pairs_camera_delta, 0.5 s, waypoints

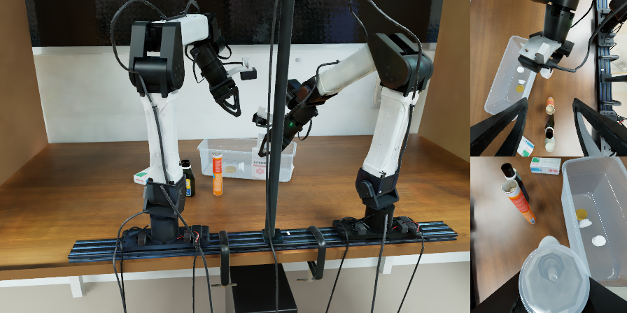R 84 -9 1064, -61 67 43, 31 -30 90, 34. L 4 -135 989, 50 78 38, 10 38 -92, 62. Camera 511, 0 -93 -37

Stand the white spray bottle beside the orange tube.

R: position x=-42 y=+51 z=+1 rotation rx=+3.2 ry=-8.3 rz=-2.7 grip=-34 | L: position x=+0 y=+0 z=+0 grip=+1
